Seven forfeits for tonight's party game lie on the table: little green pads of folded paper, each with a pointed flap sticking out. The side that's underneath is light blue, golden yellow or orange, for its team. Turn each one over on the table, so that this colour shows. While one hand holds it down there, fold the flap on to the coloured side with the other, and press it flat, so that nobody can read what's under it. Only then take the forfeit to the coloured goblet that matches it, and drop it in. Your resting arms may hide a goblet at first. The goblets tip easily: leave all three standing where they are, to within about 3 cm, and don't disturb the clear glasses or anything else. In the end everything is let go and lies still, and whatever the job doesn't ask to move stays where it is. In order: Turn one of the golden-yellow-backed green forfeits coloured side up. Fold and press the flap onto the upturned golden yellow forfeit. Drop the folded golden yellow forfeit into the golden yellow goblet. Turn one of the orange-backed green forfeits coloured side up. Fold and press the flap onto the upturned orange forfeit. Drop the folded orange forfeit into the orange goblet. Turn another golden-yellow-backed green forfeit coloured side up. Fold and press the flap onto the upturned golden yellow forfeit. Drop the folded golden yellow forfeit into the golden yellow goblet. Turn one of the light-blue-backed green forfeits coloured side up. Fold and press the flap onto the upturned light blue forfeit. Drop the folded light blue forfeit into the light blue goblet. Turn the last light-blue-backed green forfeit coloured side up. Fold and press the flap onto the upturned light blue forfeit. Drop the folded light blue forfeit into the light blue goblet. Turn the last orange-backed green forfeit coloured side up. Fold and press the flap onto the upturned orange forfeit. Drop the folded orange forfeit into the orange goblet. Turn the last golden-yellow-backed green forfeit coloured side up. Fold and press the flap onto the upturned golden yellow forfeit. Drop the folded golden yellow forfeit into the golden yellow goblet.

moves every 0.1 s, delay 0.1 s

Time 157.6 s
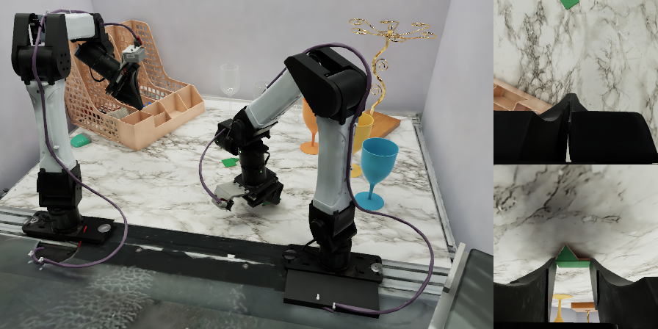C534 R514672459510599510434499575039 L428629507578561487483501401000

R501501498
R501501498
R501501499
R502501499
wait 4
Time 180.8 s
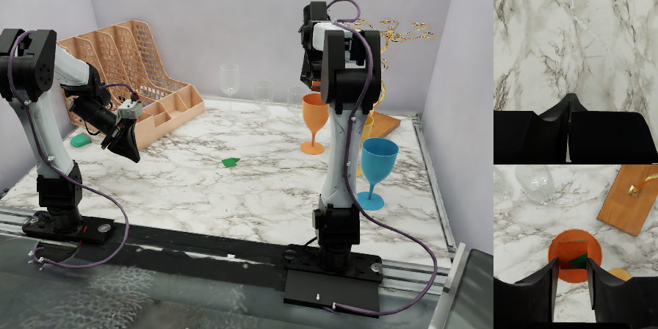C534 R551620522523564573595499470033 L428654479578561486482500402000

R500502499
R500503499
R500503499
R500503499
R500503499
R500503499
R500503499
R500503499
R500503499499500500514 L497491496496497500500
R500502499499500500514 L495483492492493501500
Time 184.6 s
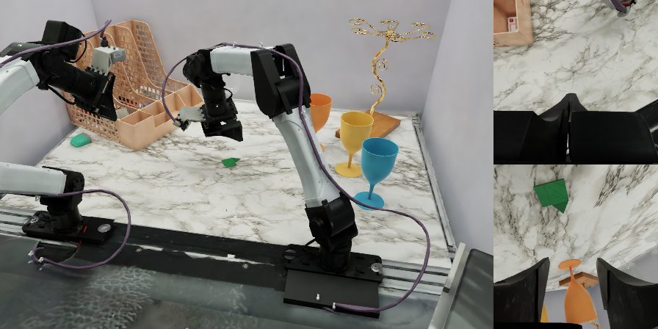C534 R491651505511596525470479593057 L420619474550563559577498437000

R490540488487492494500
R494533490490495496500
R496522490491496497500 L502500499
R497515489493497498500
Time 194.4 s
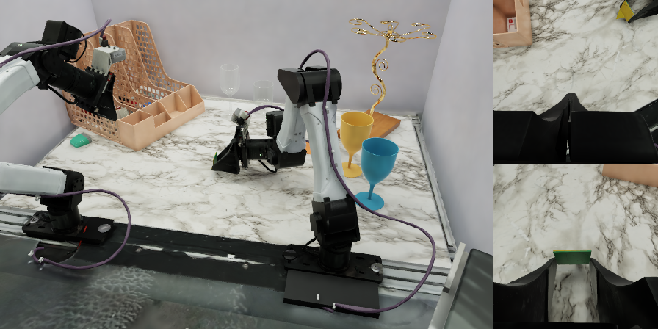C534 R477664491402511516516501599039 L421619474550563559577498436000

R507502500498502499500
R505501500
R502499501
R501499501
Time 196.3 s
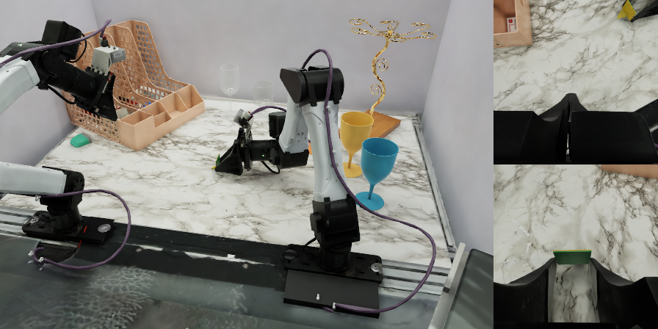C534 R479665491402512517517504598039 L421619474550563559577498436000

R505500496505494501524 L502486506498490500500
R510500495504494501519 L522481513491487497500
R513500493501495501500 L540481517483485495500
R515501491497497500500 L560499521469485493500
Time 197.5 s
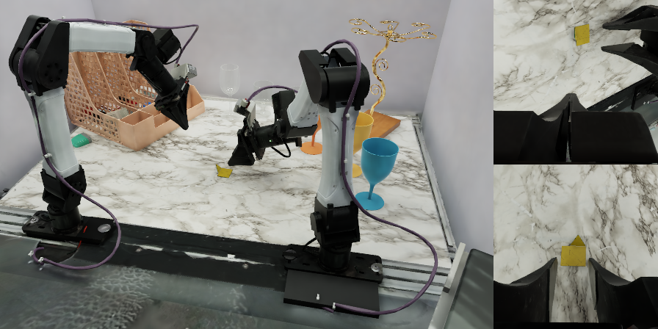C534 R488658488411540523524498597028 L462639492553585506583450474000

R496516501497505477482 L534552519486499486500
R494514501499503486491 L524543513492499489500
R491510503501500493500 L515539507495499493500
R492507503 L506533499495499496500
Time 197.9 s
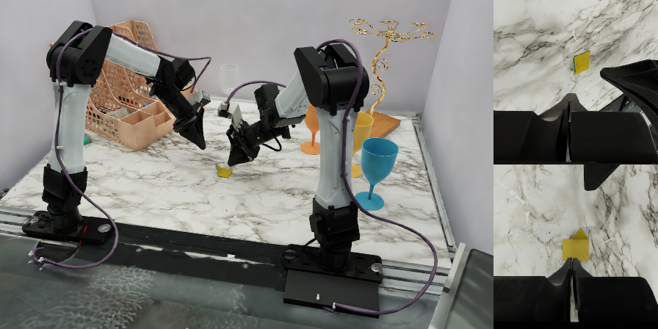C534 R487662487422558525526495596000 L471657498560580495578440483000

R493505502500499499500 L499530491493499499500
R493505502 L497520489493500499500
R493504501 L498512490494500499500
R493505501 L498506491495500498500
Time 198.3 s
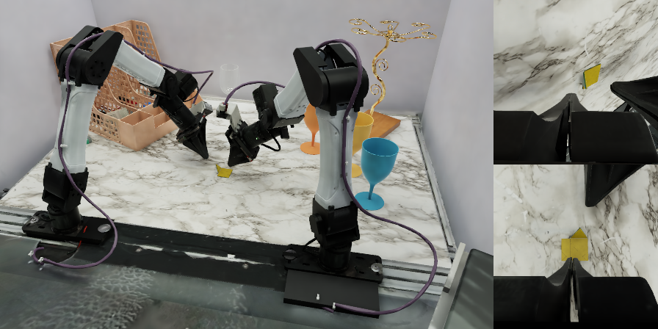C534 R487662487423559525527493596000 L472664498560580494578440484000

R492505501 L498504491495500498500
R492504501 L498504491495500499500
R493504502 L497505490495500499500
R495503503 L497505491495499499500
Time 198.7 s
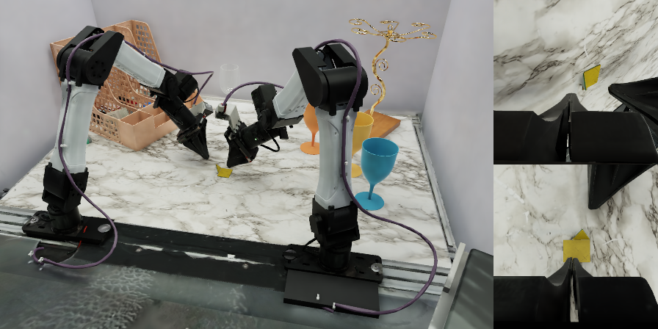C534 R486663487423559524526494596000 L472664498561579493578439484000

R498499505 L497504493496499500500
R499497504 L499501497
R499497503
R499498502
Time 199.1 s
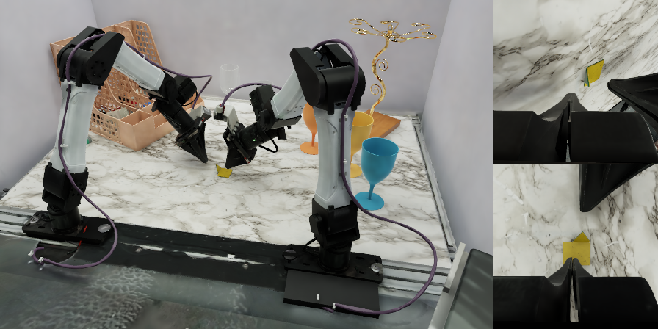C534 R485664487423559524525494597000 L471666496561579491578438487000

hold
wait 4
R497506499498499499500 L501501500
R493511498497498499500 L501503499500501500500
R493516498496498499500 L501505498499501501500
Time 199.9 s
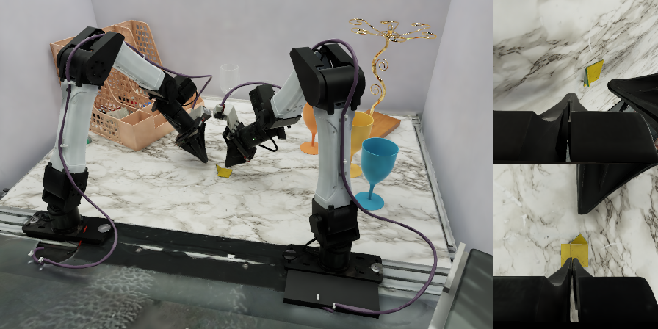C534 R485663488423559524525493597000 L471666496561579491578438488000

R495519497495498498500 L502507497
R499516497495499498500 L505508496499502501500
R500512499496500499500 L508508496499503501500
R501509498497500499500 L511507497499504501500
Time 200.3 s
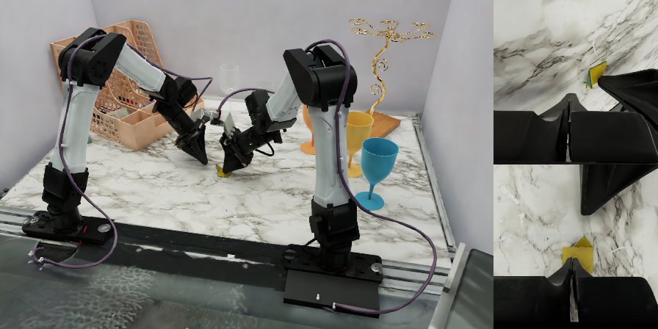C534 R483669488424561520524497597000 L471667496560579489578439489000

R502510496497500499500 L513506497500504500500
R503507496497500499500 L517502497501505500500
R504507495497501499500 L517499497502505499500
R504506495 L518496498502505498500
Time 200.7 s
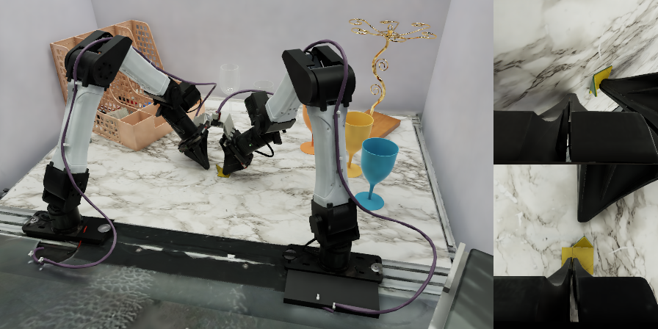C534 R483670488424562520524498597000 L473670494559579487579439488000

R504505495 L517496498502505498500
R504505495 L517495498502505498500
R504505495 L518494497503505498500
R504505495 L518493496503505498500
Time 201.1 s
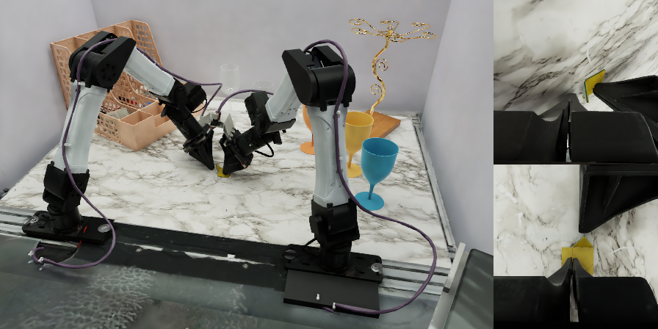C534 R483670488424562520524498597000 L476670494559579486578439485000

R504505495 L518492496503505498500
R504505495 L514493498503504498500
R504505495 L511494500502503499500
R504505494 L507496500
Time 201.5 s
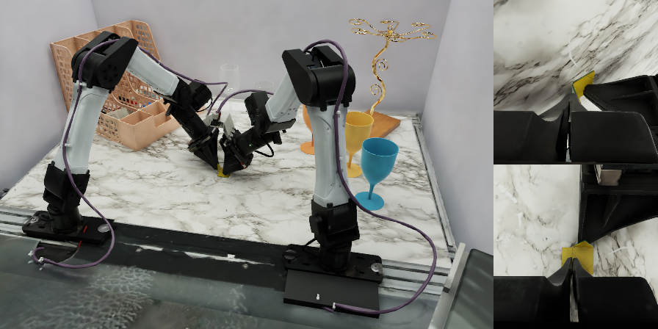C534 R483670488424562520524498597000 L479669493560579485577438482000

R503505494 L507496500
R503504494 L506497499
R502504494 L506497499
R502504494 L508498498
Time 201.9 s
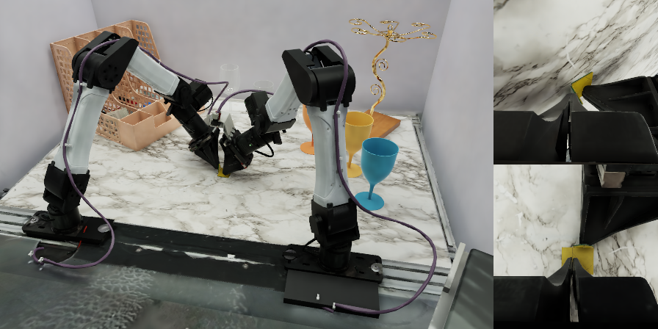C534 R483670488424562520524498597000 L480669493560579485576438481000

R502504494 L509499497501503500500
R503504494 L506501497
R503504494 L504504496
R502504494 L503506496499502501500
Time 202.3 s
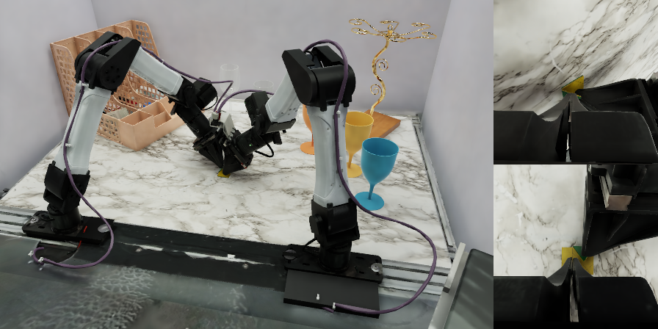C534 R483670488424562520524498597000 L483668493561578485575438478000

R502504494 L502506497
R502504494 L502507498
R502504495 L500508498498501501500
R502504494 L500506498
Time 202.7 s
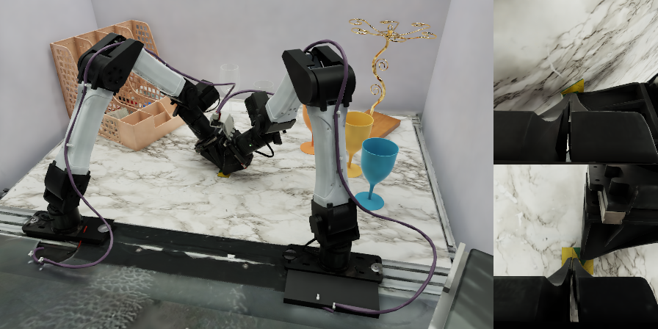C534 R483670488424561520524498597000 L484670492560578483575438478000

R502504495 L499506498
R502504495 L498506499
R503504495 L498506498
R502504494 L498506498
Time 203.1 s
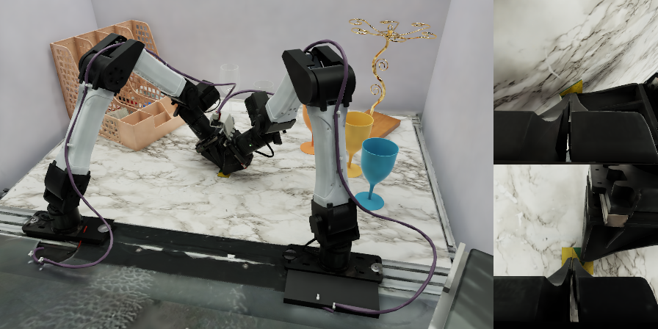C534 R483670488424561520524498597000 L485670492561578482575437478000

R502504495 L497506499
R502504494 L497506499
R502504494 L498506499
R502504494 L497505499
R502497494500499500500 L495499499501499501500
R503490494502500501500 L493493500502499501500
R505494491499500499500 L481489501502497501500
R507498489497500497500 L470485503503496501500
R510492492495502490500 L448481495502498501500
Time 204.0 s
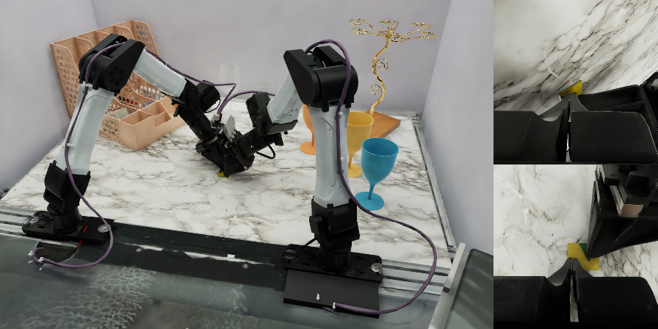C534 R484670485424562520524499597000 L484670492561578482575437479000

R514485492492504483500 L431477489502501501500
R514483498493505472519 L419471485502504500500
R510481507496504465519 L417466481503507498500
R497478516501501470540 L424466479502508497500
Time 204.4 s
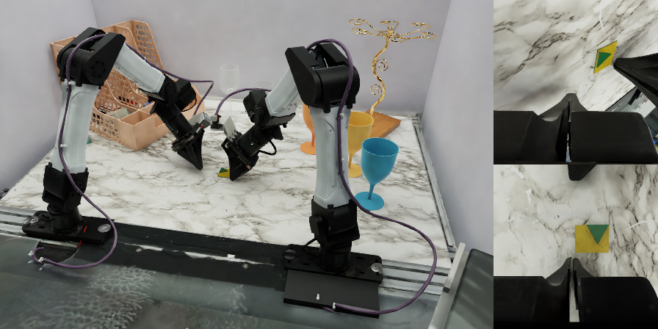C534 R489669482436576515528504596010 L465666490558580483577439480000

R491484519503500475531 L431470478501508497500
R492496516502501483538 L444476480500506497500
R492500514502501489520 L453480482500504497500
R491495514504500496511 L466483486500502497500
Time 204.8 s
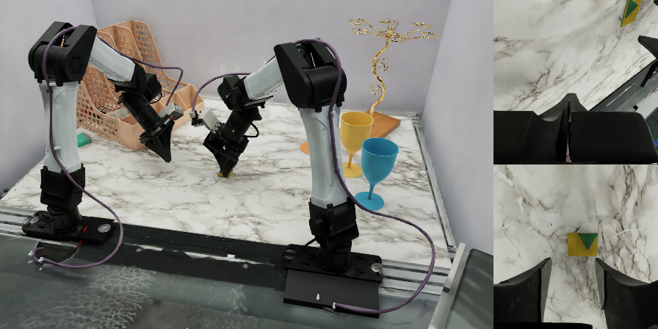C534 R486666485456589514527499596057 L445660488558580483576439477000

R488489516506499501500 L476484490501500497500
R487485517507499503500 L486486491501500497500
R487485517507499503500 L493488491
R487485517507499503500 L496490490
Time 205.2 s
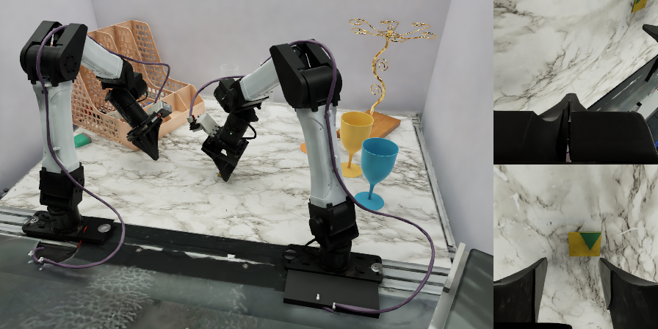C534 R487668485460591513528499596062 L439658488558580484576439476000

R487485517507499503500 L497490491
R487486516506498503500 L497490491
R487486516506498503500 L497490491
R489488514506498503500 L497491493
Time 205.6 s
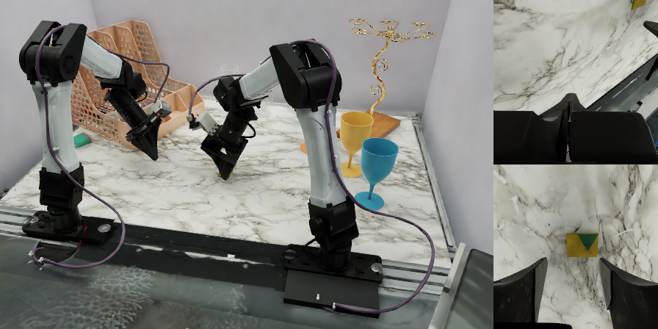C534 R486667486459590514528498596062 L438658487559579483575439475000

R494493508504499502500 L499493496
R497498504 L500498498
R498499503
R498499503 L500502499
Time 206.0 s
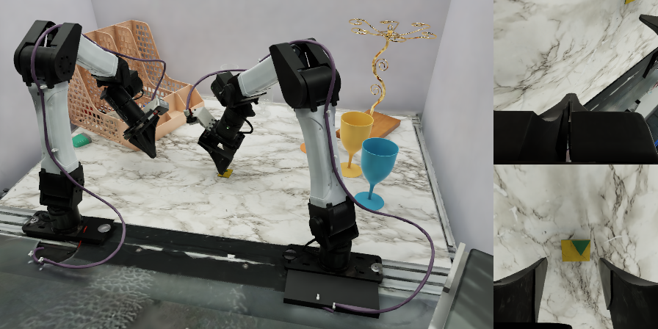C534 R484665488458589516527496596062 L438655486560578484574438476000

R499499503
hold
hold
hold
